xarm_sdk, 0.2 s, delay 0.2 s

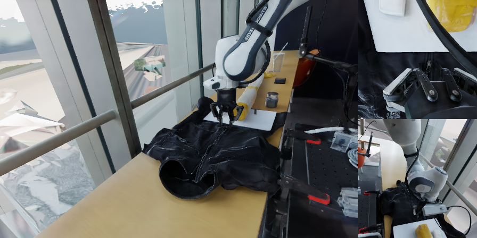R 588 -83 35, 0 1 -100, -100 -2 0, 39. Camera 347 563 407, 55 -72 -44, -82 -56 -10
arm.set_servo_cartesian([588.4, -82.7, 34.9, 179.8, 0.8, -88.8])
arm.set_gripper_position(380)

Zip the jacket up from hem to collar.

arm.set_servo_cartesian([590.2, -85.2, 34.8, 179.8, 0.1, -88.6])
arm.set_gripper_position(385)
